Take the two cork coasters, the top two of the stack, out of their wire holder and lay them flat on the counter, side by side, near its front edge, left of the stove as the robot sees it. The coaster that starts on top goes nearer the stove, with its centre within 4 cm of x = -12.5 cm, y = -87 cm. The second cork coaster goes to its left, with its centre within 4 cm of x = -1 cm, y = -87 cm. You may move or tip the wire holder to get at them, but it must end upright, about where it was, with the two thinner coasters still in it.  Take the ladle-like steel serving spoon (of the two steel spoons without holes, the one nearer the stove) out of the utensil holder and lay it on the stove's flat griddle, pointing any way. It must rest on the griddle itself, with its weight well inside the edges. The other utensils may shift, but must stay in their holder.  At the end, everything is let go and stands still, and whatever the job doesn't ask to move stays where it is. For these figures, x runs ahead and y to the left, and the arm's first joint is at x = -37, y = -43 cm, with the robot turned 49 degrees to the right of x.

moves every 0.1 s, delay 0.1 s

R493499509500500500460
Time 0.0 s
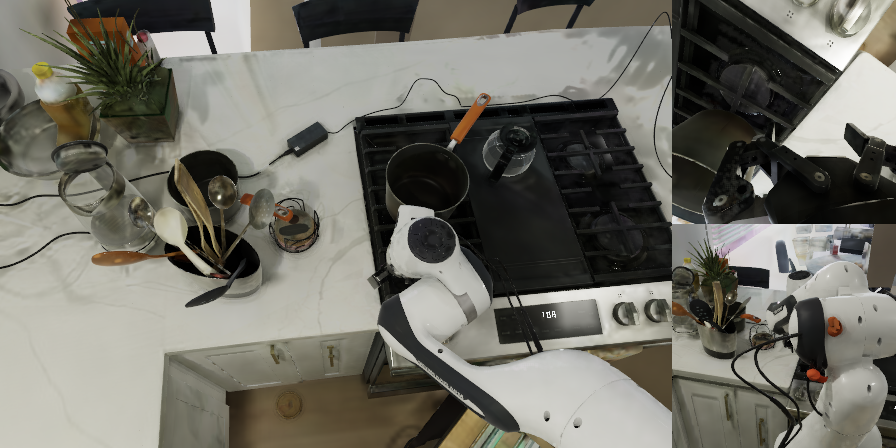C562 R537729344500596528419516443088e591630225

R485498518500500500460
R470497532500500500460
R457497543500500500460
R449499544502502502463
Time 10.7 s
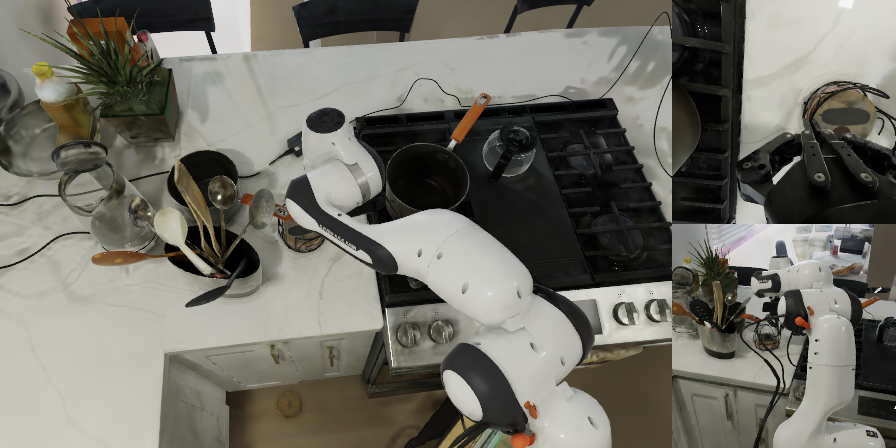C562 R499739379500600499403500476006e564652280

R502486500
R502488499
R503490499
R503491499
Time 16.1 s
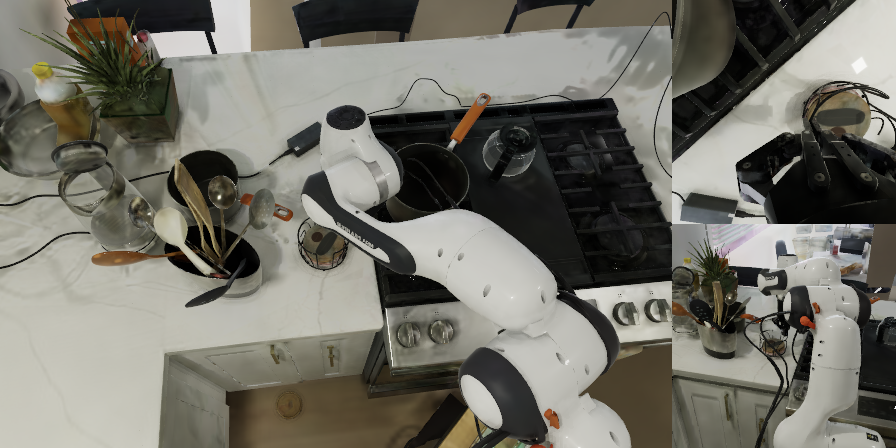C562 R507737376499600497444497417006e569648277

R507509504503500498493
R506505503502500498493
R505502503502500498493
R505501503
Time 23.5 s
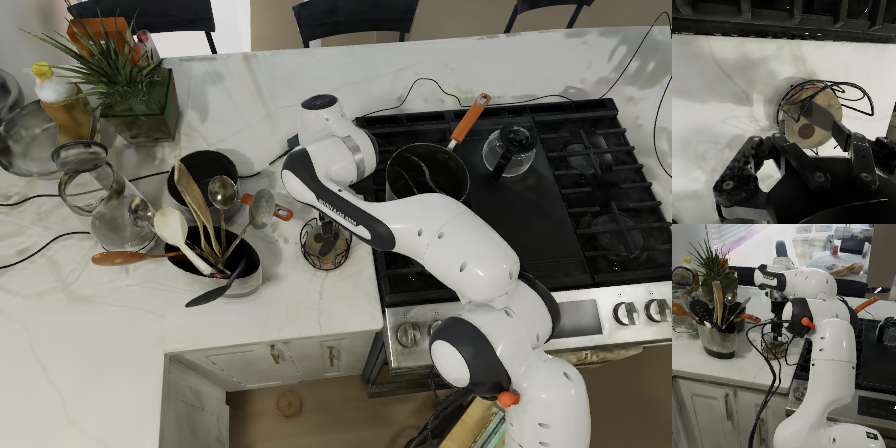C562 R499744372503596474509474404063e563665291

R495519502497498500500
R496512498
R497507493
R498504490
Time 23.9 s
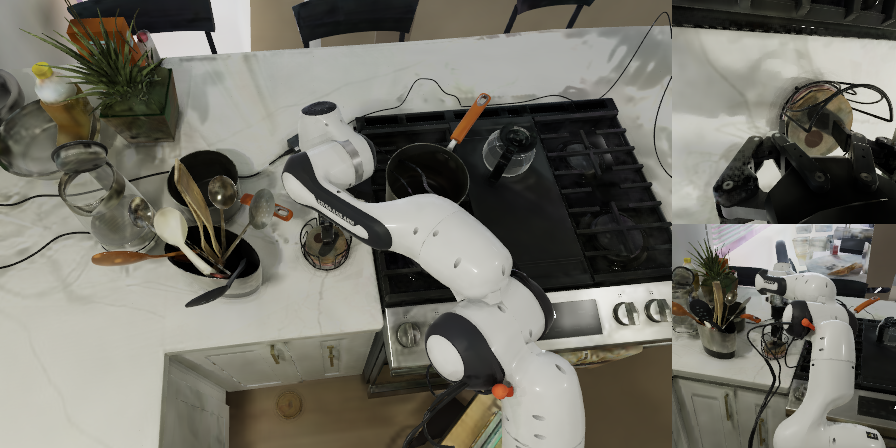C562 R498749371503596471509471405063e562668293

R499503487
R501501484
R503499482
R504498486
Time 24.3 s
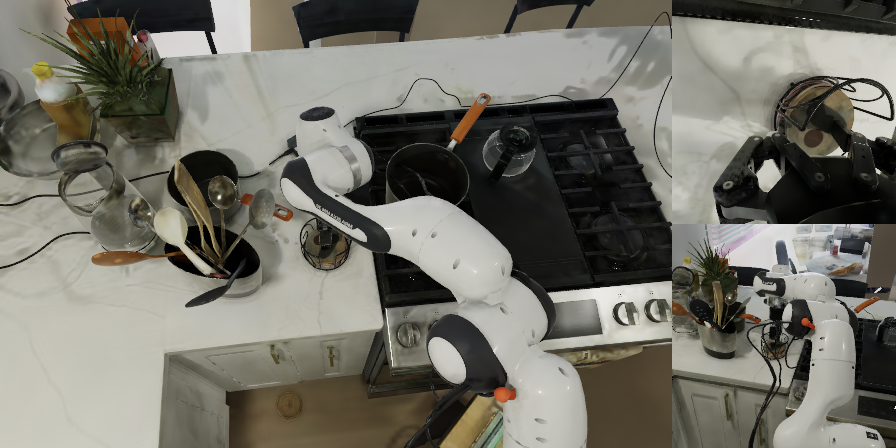C562 R497750369503596471510470405063e563667292

R504498490
R503494498
R501490504
R500484506
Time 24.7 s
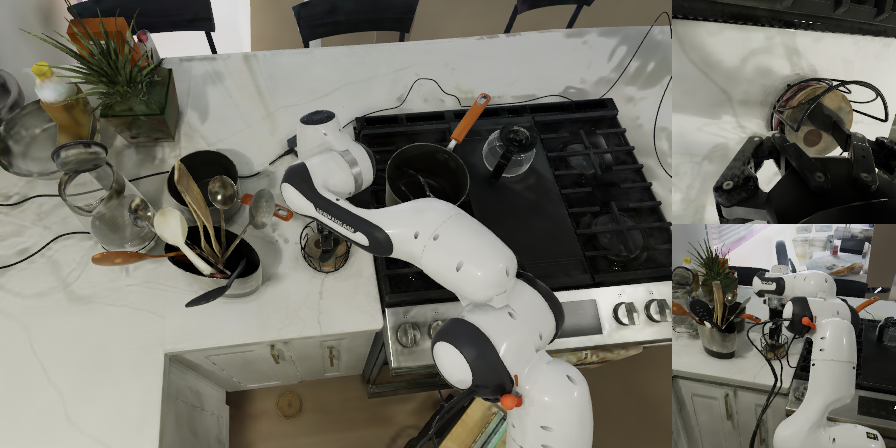C562 R498749367503596471510471405063e564664290

R499479506
R500468503501499500500
R499459500503499500500
R499452497505499500500
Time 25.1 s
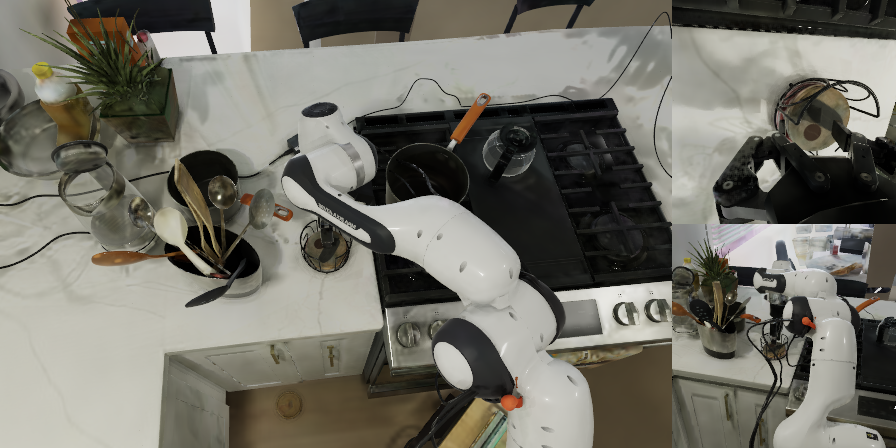C562 R498744369502596473509473404063e564663290

R500448495506499500500
R502454488512499500478
R504463482518499501478
R505475475522502501481
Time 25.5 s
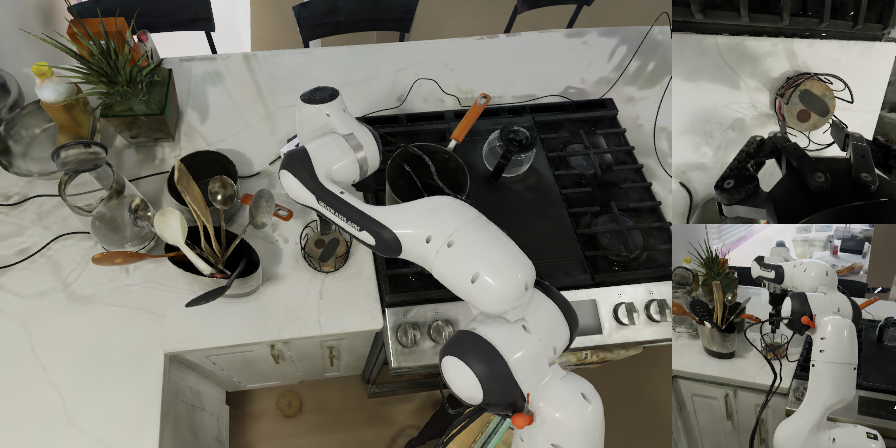C562 R497730370500599483510483402055e565656283

R510483468524506500491
R514491463524510500500
R516495461525512499500
R517499461526512499500
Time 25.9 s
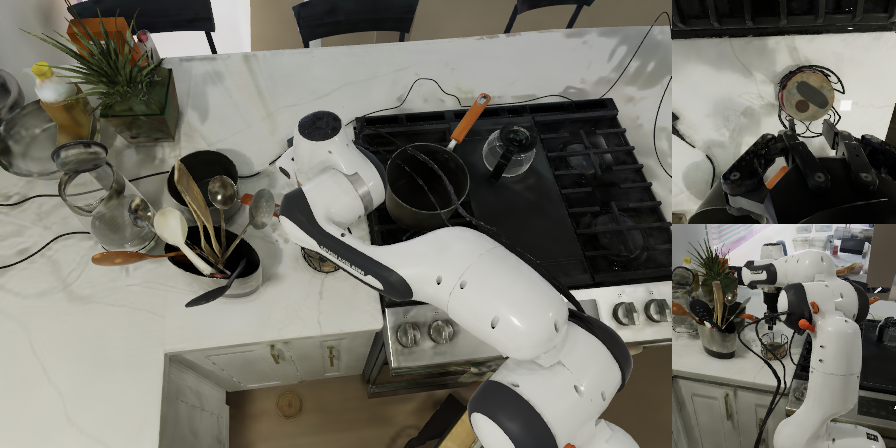C562 R495724364497600509503509400041e569641263

R517500462527511498500
R515502463529508497500
R512503464530505497500
R508505465530501498500
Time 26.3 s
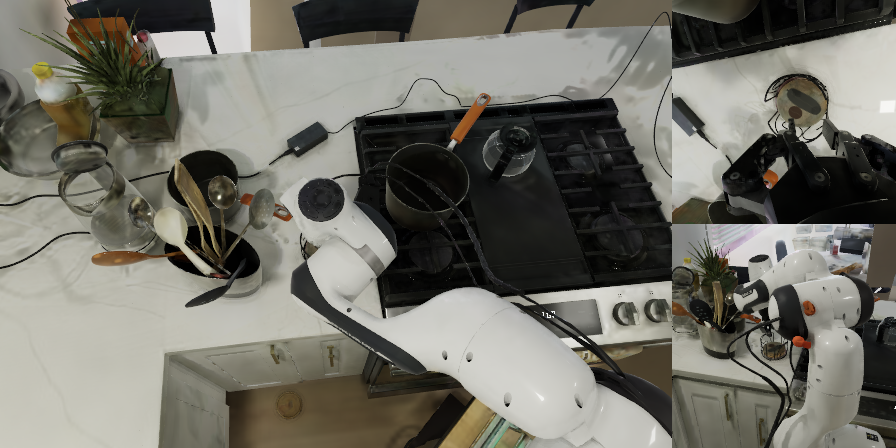C562 R499725356501595531494531405041e572634246

R506507467530498499500
R504510472529494499500
R502513478528492500500
R500508486520493500500
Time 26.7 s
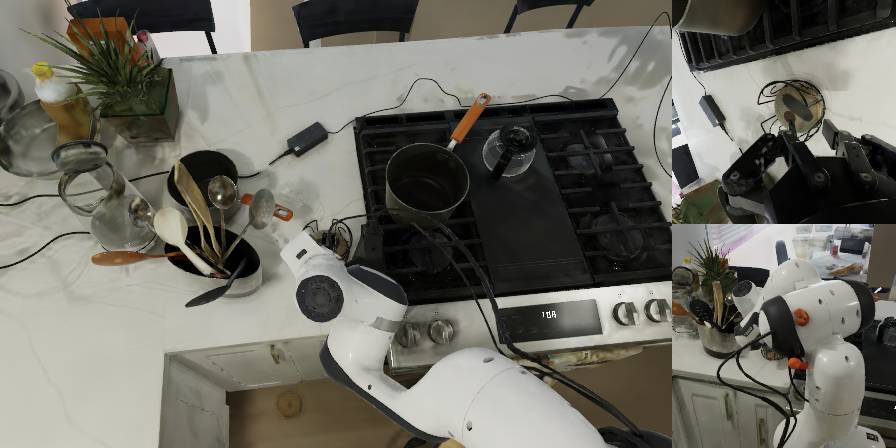C562 R501730347503582557497557418041e573631232

R498507494518493501500
R494503502517492502500
R490502505517492502500
R489499505512494502500
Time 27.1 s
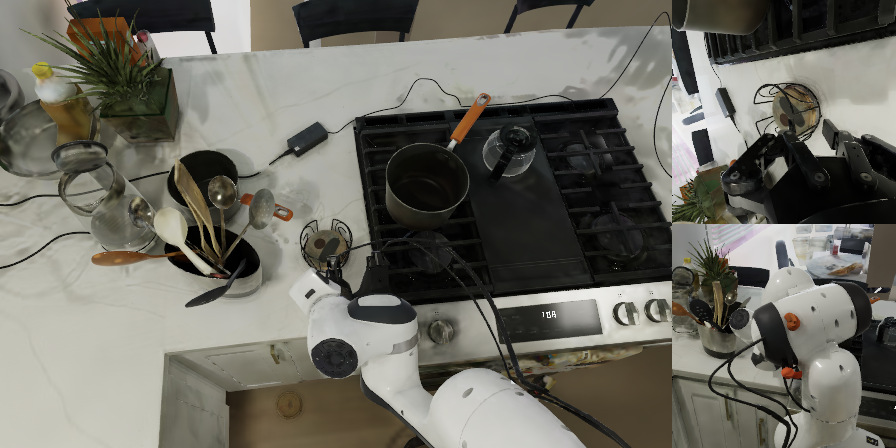C562 R503736344498569572503572431041e572631227

R486497506507495502500
R483494508505496502500
R482495510504495502500
R482497511503495502500
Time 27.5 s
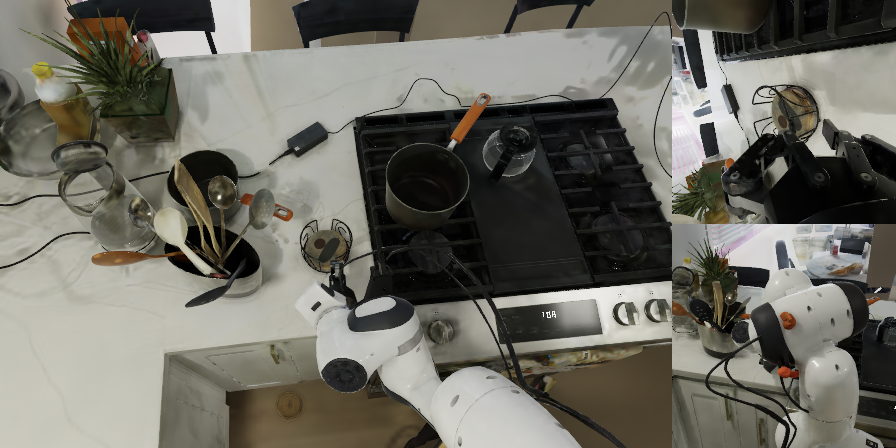C562 R504738343497566575505575434041e571631227

R481499512502495502500
R481498512502496502500
R480495512502497502500
R478492511502497503500
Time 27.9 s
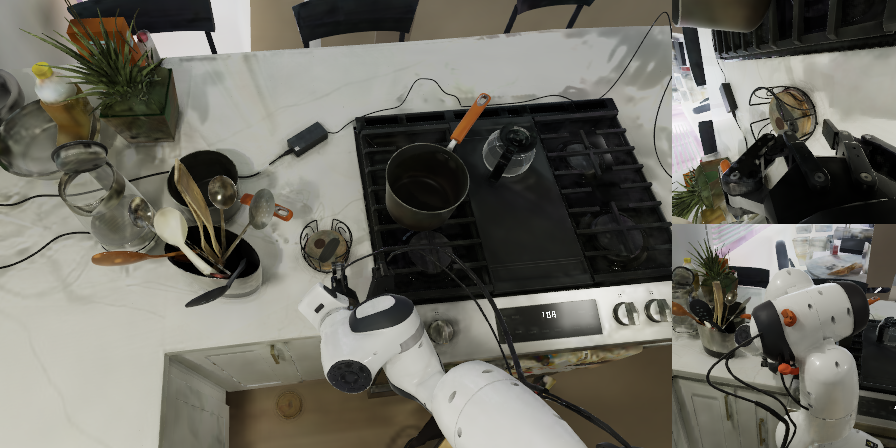C562 R505740344496566575507575434041e571631229

R478489511502497503500
R478488511503497503500
R478488511503497503500
R481490511502498502500
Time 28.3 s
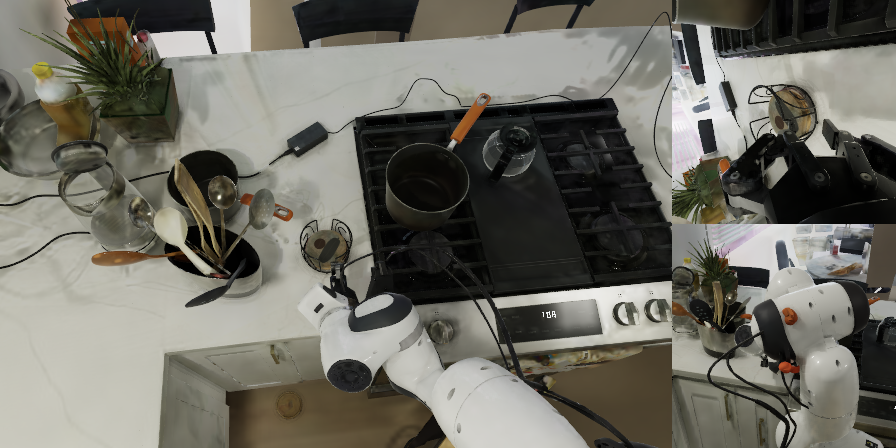C562 R504740344494566575507575435041e571631230

R487493509
R493496506
R498499503
hold
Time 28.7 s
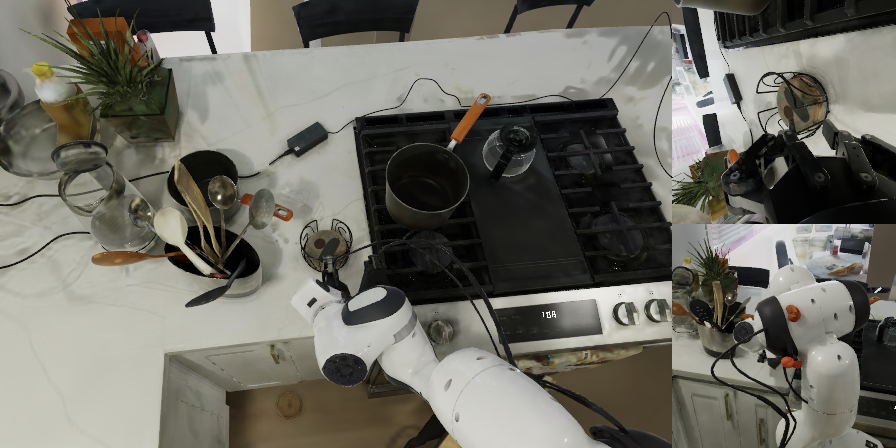C562 R499738347491565575506576435041e571632233

R503500500
R503499499
R503499499
R503499499
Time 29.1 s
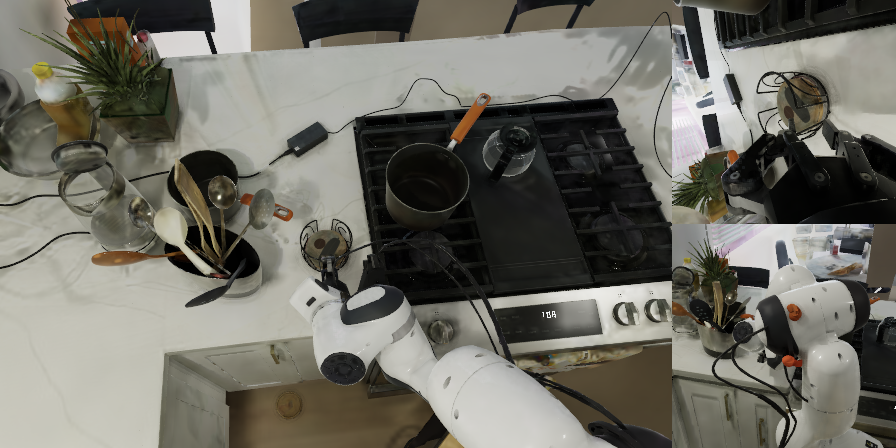C562 R499738347492565576506576435041e571632234

R502499499
R502499498
R502499498
R502499498
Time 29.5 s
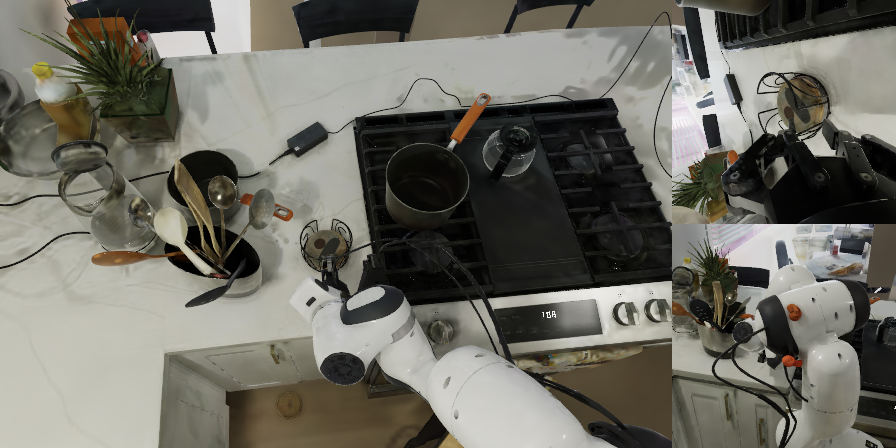C562 R500738347492565576507576436041e571632234

R502499498
R502499498
R502499498
R501499498
hold
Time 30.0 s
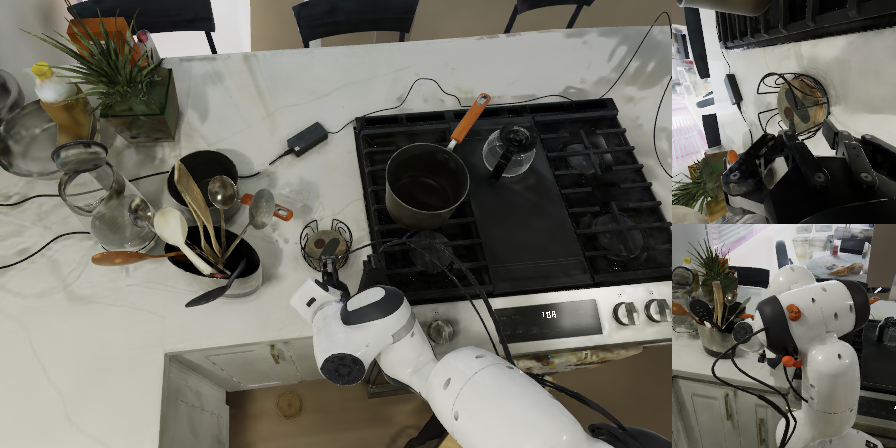C562 R500738347492565576507576436041e571632233

hold
hold
hold
hold
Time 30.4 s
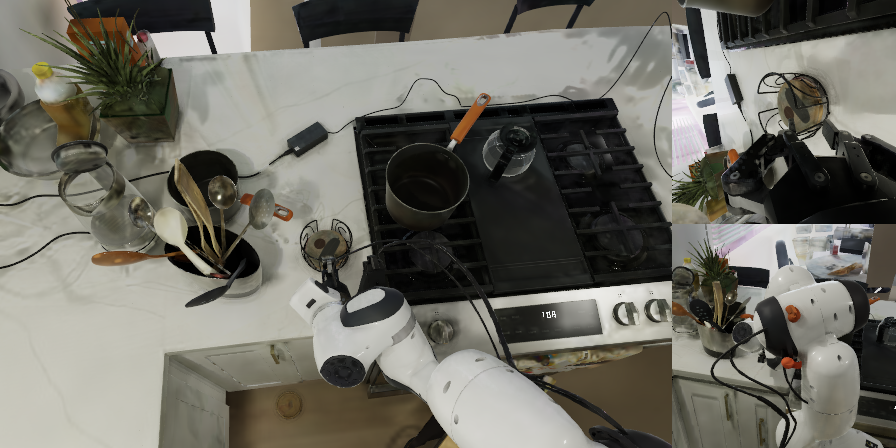C562 R500738347492564576508577436041e571632233

hold
R500505504
R499509507
R498513509
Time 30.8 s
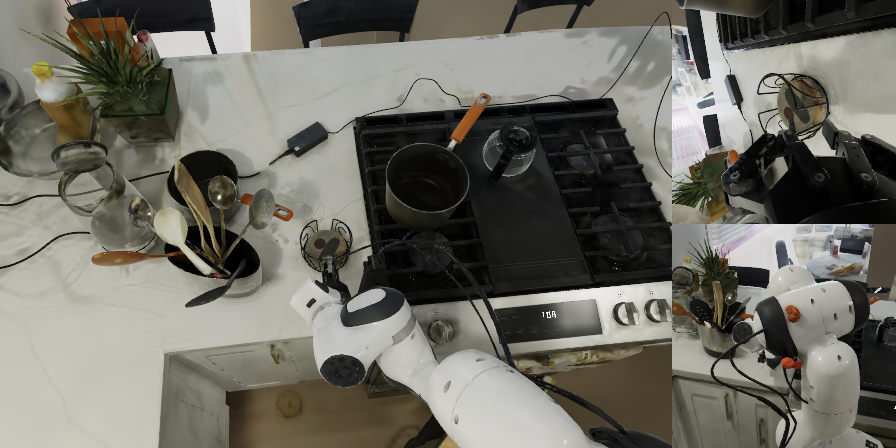C562 R500738347493564576507577436041e571632233

R496516511
R494518513
R492517514
R490515515499500503500
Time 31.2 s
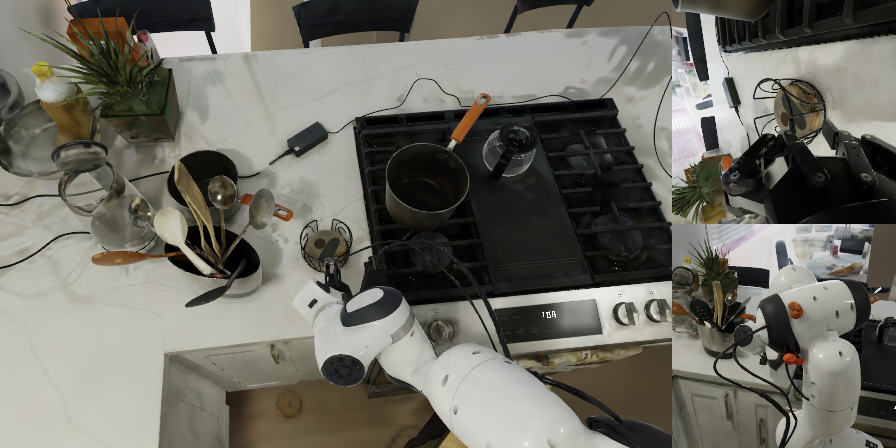C562 R502741348494564576509576436041e571632236

R490514515500500503500
R490512515500500503500
R490511513500499503500
R490510512500499503500
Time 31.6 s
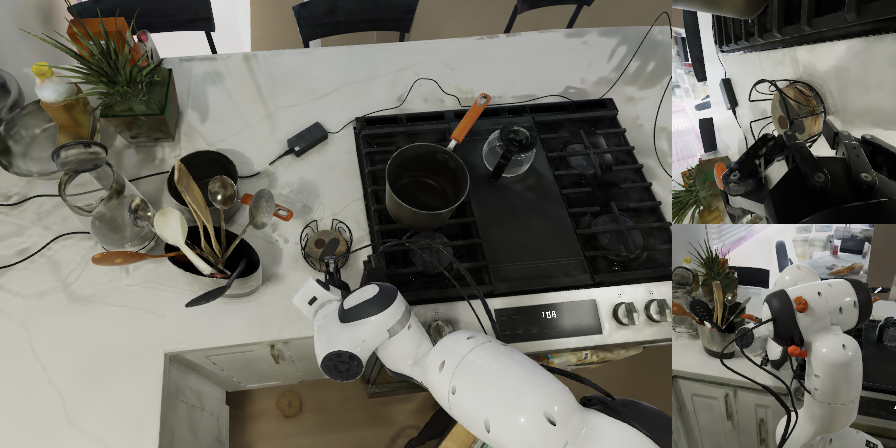C562 R501744350495564576509576436041e571632241

R490509512500499503500
R491509512500500503500
R491509512500500503500
R491509512500500503500
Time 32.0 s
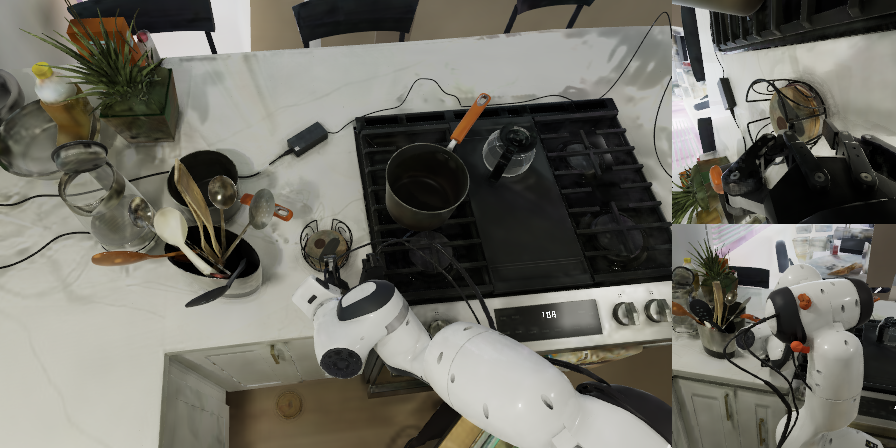C562 R501746351494564576509576436041e572633244

R491509512500499503500
R491509512500499503500
R491509512500500504500
R491509512500500504500
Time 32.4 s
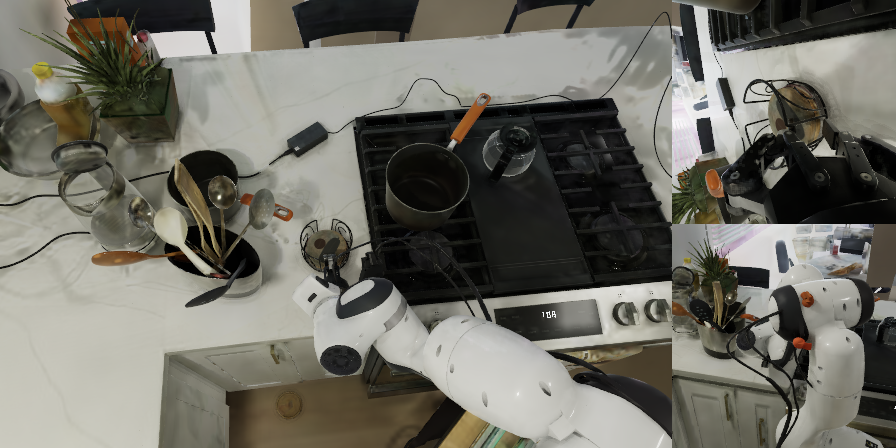C562 R501748353494564576509576436041e572634248

R491509512500500503500
R491508511500499503500
R491506510500499503500
R491504508500499503500
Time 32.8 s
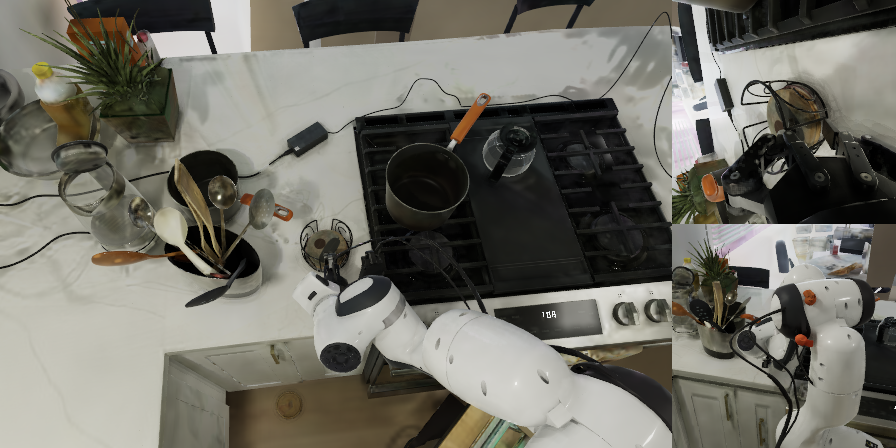C562 R501749354494565576509576436041e572634250

R492503508500500503500
R492503507500500503500
R493503507500500503500
R493503506
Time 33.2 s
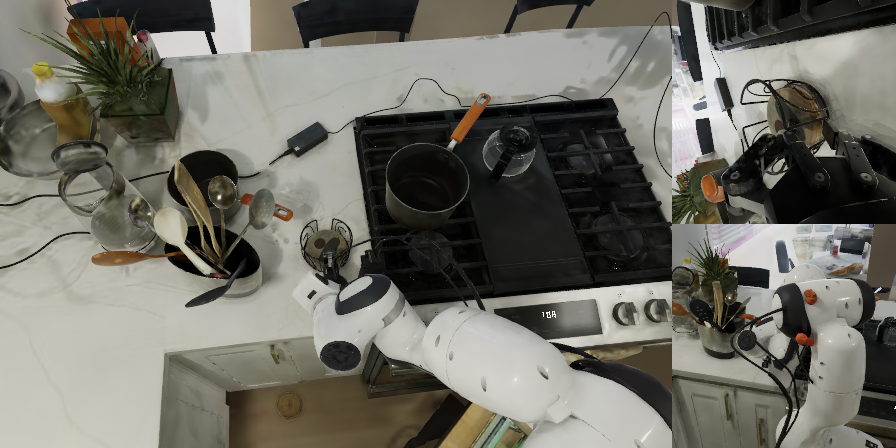C562 R500749355494565576508576436041e572634251

R495503504
R497503502
R500503500
R501503498
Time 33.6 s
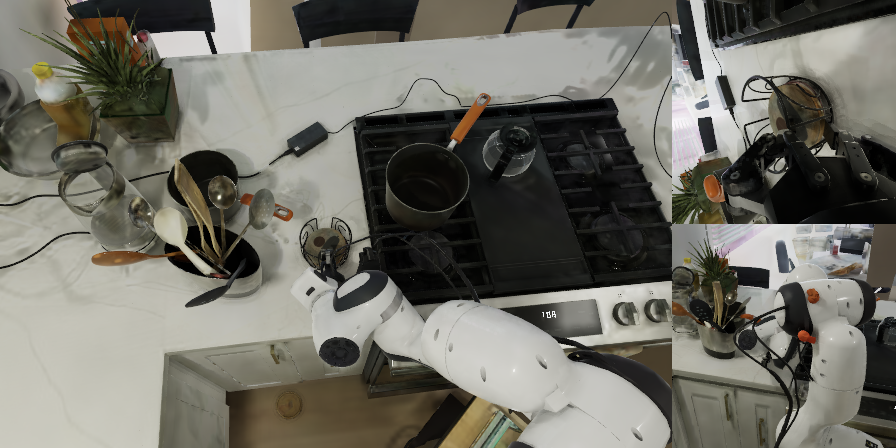C562 R499749356492564576507577436041e572635253

R502503498
R502503497
R501498501
R499492505499501500500
R499486507
R499481508
R499475509
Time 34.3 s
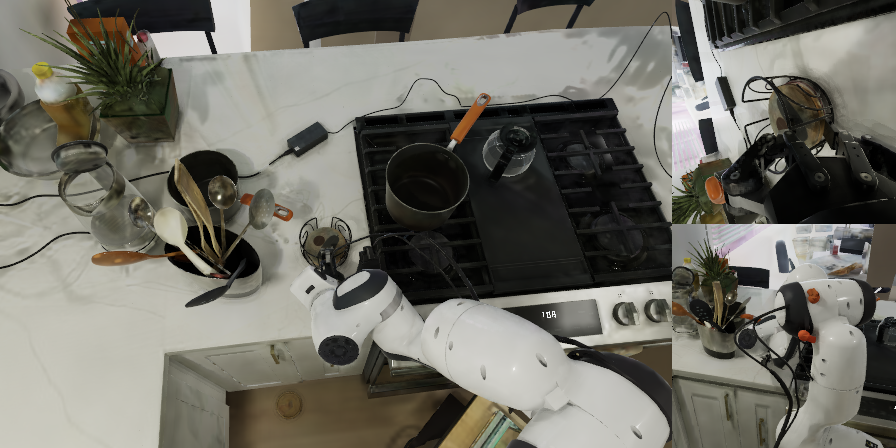C562 R498749357493564576505576436041e573635254

R499471508
R499467509
R499463509
R499463510
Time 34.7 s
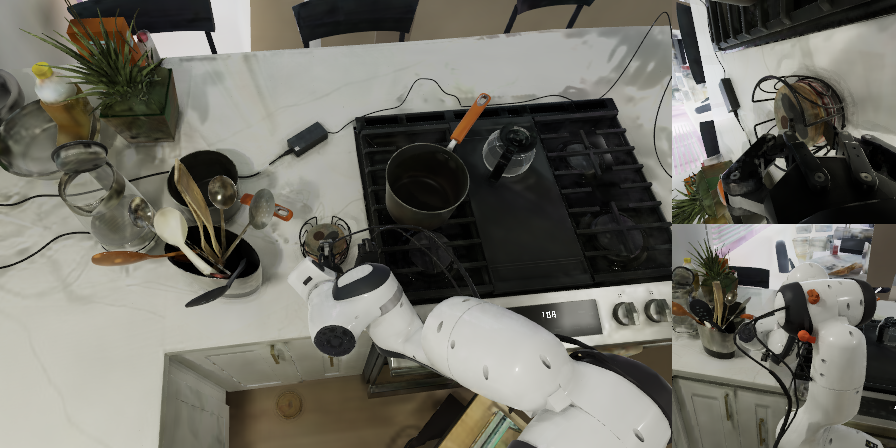C562 R498745360494565575504576435041e573635253

R500464511
R500474511
R501484510
R501488506501498499460
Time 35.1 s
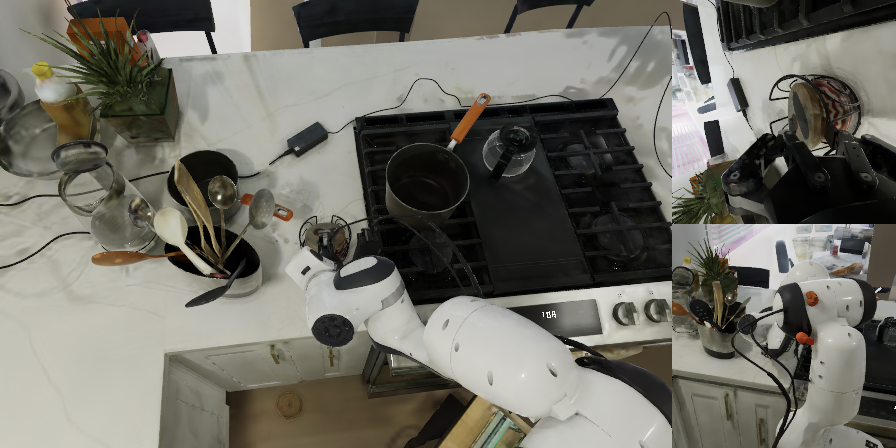C562 R498740363494565576504576435041e573635251

R500490504501498499460
R499490503501497499461
R499490503501497499472
R499491502500497499478
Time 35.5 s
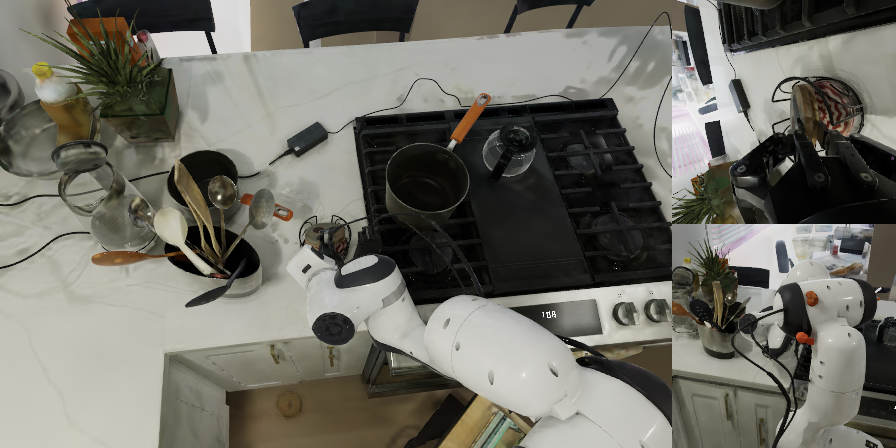C562 R498739363494565576504576435021e573635252

R499492502500497499479
R499493501500498500479
R500494499
R500496498
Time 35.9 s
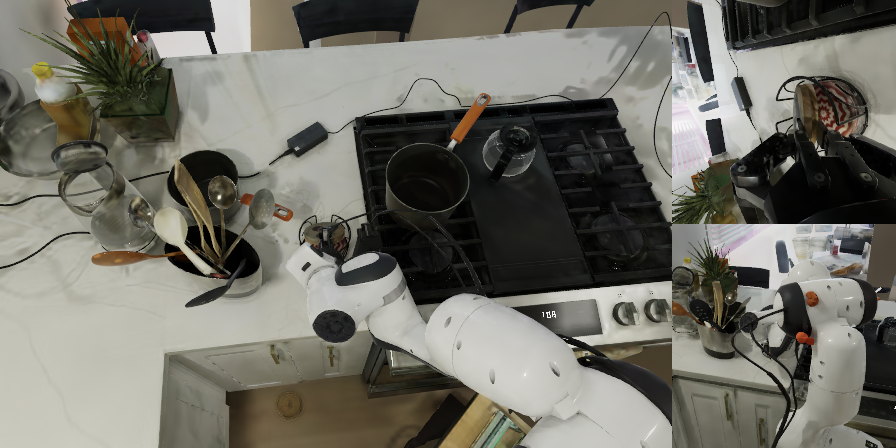C562 R498738364493564576506577436020e573635252

R501496498
R501496499
R502488498
R502480497
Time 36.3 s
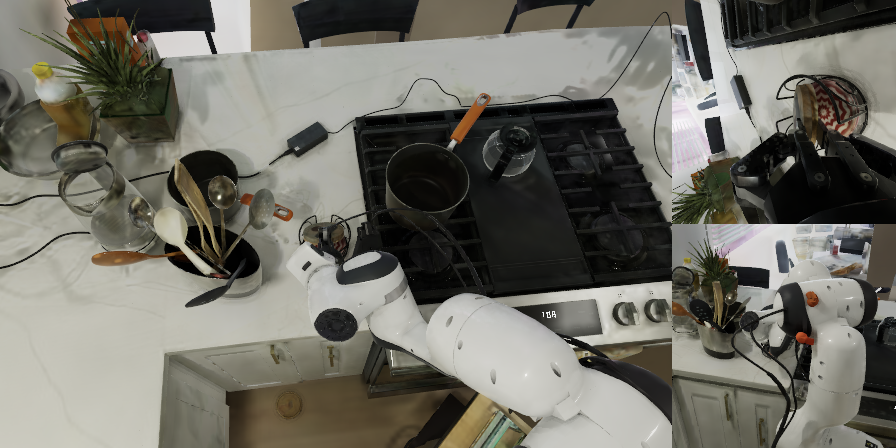C562 R497738364492565576506576435020e573634251

R503473495
R504469494
R505468493
R506468491
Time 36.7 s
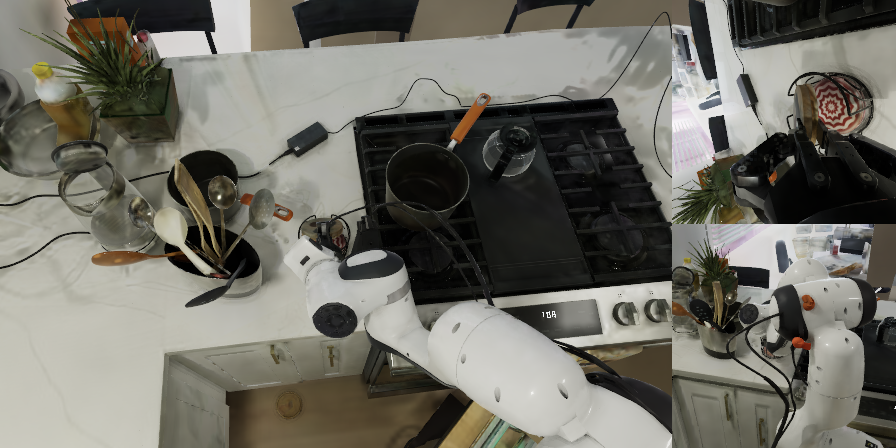C562 R496729364492565576505576435020e572633245

R506468491
R507468490
R506479491
R505489492
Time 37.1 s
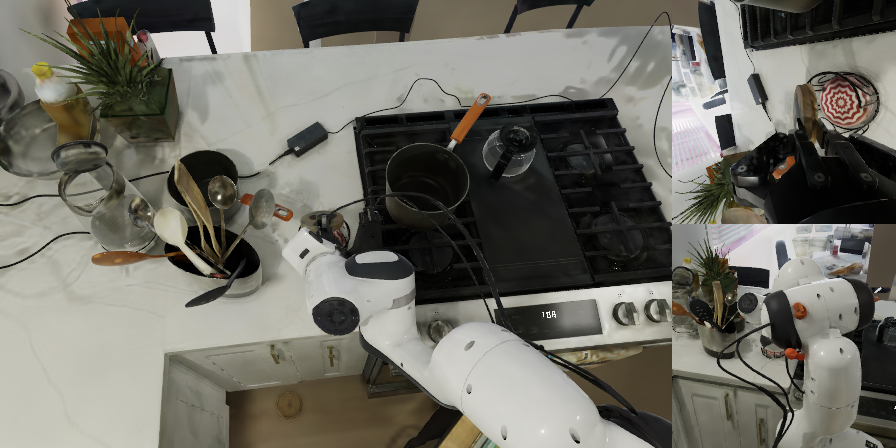C562 R497720363492565576505576436020e572632238

R504499493
R503505494
R502507495
R502506496
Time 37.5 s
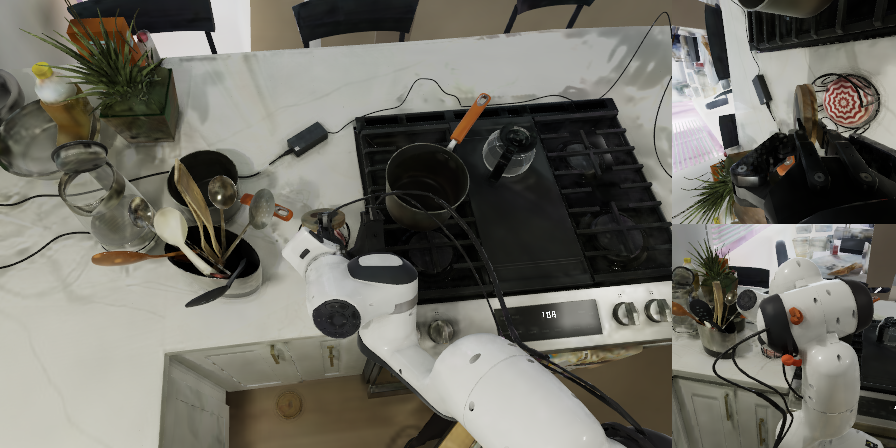C562 R498717362493564577505577436020e572631234

R501505496
R500502498
hold
hold
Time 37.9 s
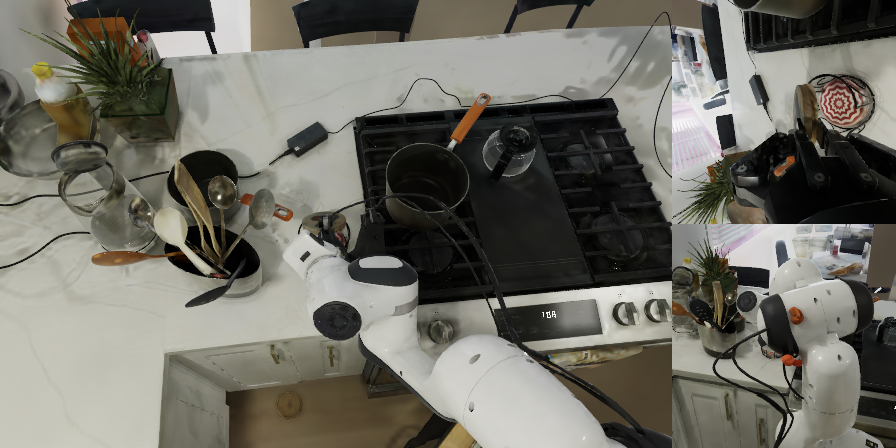C562 R498719361493565576506576436020e572631234

hold
hold
R497499485505500500490
R493498471511500501490
R489498451517500502490
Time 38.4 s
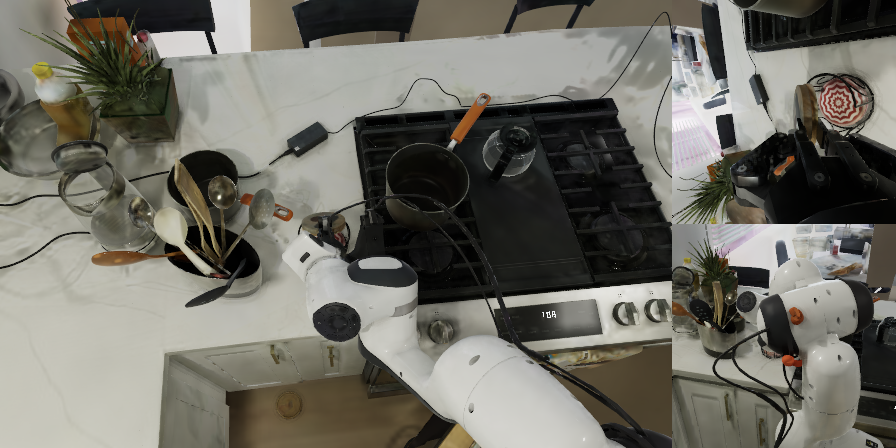C562 R497719360492564577506577437020e572631232

R488497437522501503490
R490498431525502503490
R493497430528503504490
R495505434529503504490
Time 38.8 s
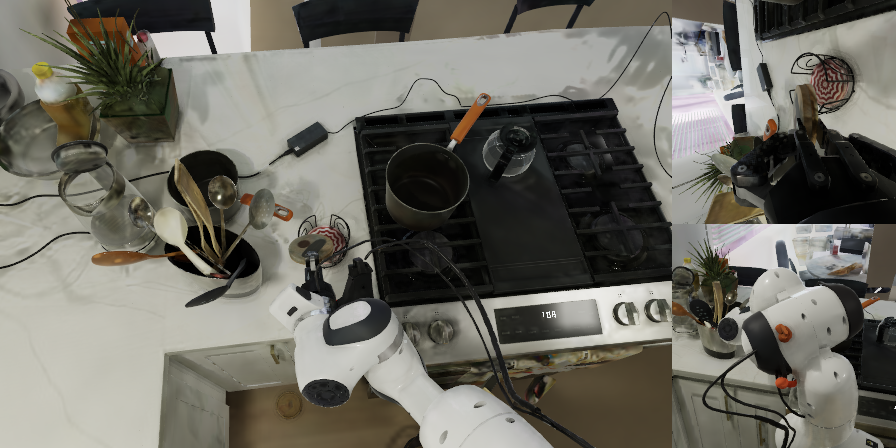C562 R491721342490550586506587450020e569632220

R496512438530502505490
R497528452526501505490
R496541465521499505490
R494549481513498505490
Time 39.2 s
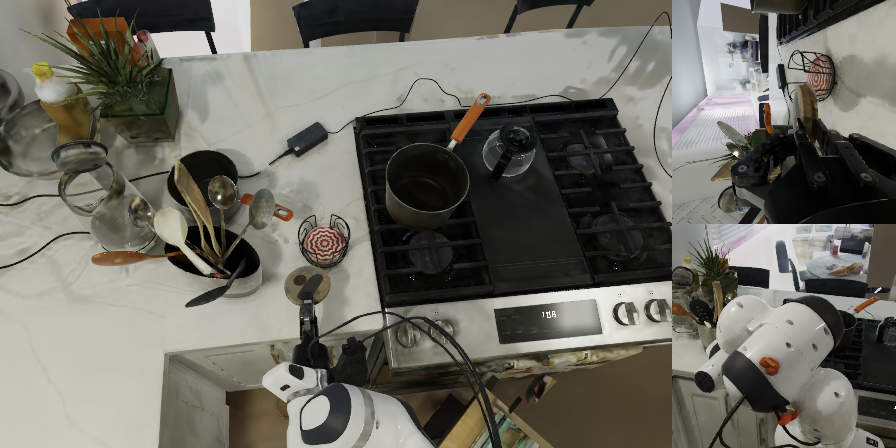C562 R490729322493522597506597478020e565635209

R489546494505498506490
R484539501499498507490
R481530504496499509490e471507520
R478521505498498509490e468515491
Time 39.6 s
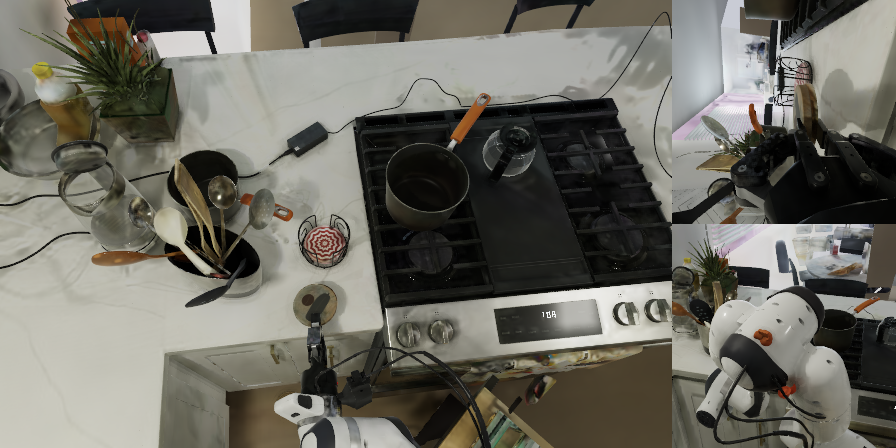C562 R493743319494517598509598483020e558636217

R476512502500497508490
R477508499502496507490
R478504498502497506490
R479503498501497506490
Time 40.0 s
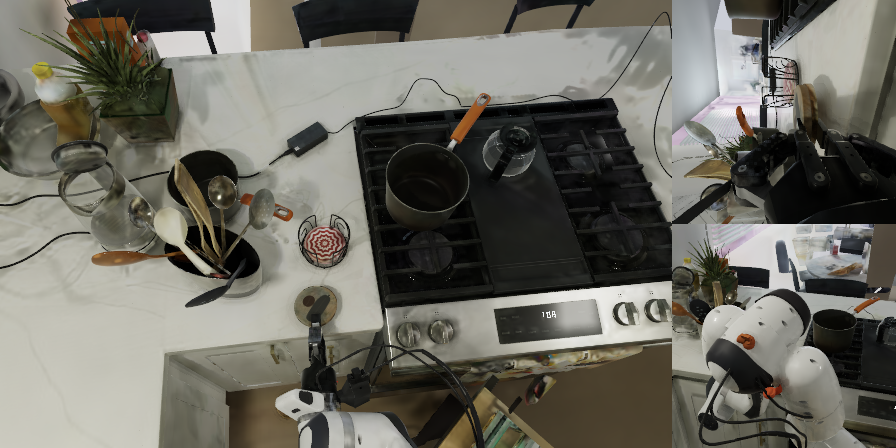C562 R493749320494519598507598482020e552639216

R479500499501498506490
R479498499500498507490
R479497499500498507490
R479496499499498507490
